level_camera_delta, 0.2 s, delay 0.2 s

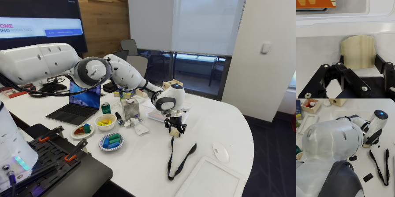R 161 634 734, 4 100 6, 84 0 -54, 64. Camera 642, -1 45 89, 100 2 0

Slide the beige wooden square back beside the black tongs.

R497503499500501500460
